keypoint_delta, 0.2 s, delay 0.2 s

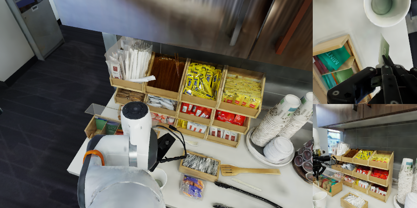R -56 755 348, -1 100 7, -59 5 -80, 1. Camera 947, 1 77 64, 100 -1 0

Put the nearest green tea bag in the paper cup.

R560492492474501461476495471
